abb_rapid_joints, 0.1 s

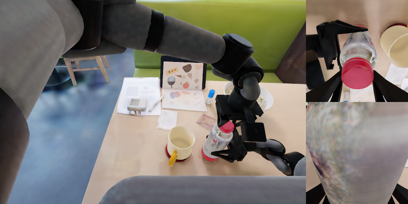R joints 33 66 7 -117 43 -24 -77, 330 -150 74, 0 100 -10, 100 0 -2, 61. L joints -87 7 -83 -100 -9 -6 -73, 337 -164 189, 0 0 -100, 3 100 0, 41. Torso joints 579. Base. Camera 64 60 565, 70 0 -72, 0 -100 0
T_ROB_R: MoveAbsJ [32.7,65.8,7.2,-117.4,42.9,-23.7,-77.3], vmax, fine, tool0;
T_ROB_R: g_MoveTo 61.2;
T_ROB_L: MoveAbsJ [-86.6,7.0,-83.2,-100.2,-9.0,-6.3,-73.0], vmax, fine, tool0;
T_ROB_L: g_MoveTo 40.7;
Set_torso [579.5];
Set_base [0.0,0.0,0.0];

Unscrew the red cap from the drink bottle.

T_ROB_R: MoveAbsJ [32.8,65.8,7.2,-117.5,42.8,-23.7,-77.3], vmax, fine, tool0;
T_ROB_R: g_MoveTo 20.9;
T_ROB_L: MoveAbsJ [-87.2,7.4,-84.0,-104.8,-2.4,15.2,-71.6], vmax, fine, tool0;
T_ROB_L: g_MoveTo 0.0;
